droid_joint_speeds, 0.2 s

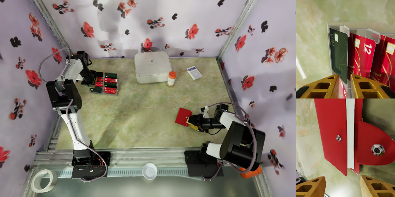R joints -23 75 26 -44 -45 -2, 183 -255 39, 25 66 -71, -29 -64 -71, 39. L joints 5 124 107 -67 3 -76, 444 346 84, 11 -3 -99, 99 -13 11, 13. Camera -113 -2 851, 50 -1 -86, -1 -100 0

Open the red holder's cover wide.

[0.09, 0.01, -0.03, 0.14, 0.01, 0.14, 0.58, 0.00, -0.01, -0.12, 0.13, 0.01, 0.04, 0.85]
